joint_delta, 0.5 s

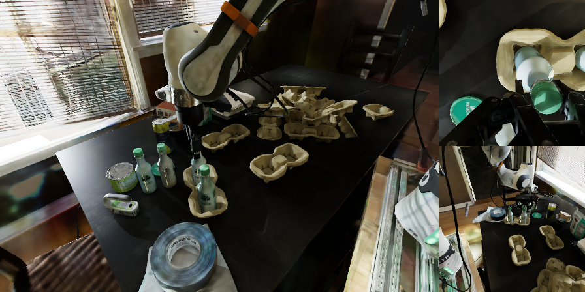R joints 1 29 12 -116 -9 144 -32, 585 131 139, 0 0 -100, -79 62 0, 38. Camera 199 506 540, 50 -64 -58, -80 -59 -4

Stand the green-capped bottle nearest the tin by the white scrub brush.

R503490497488501505502462
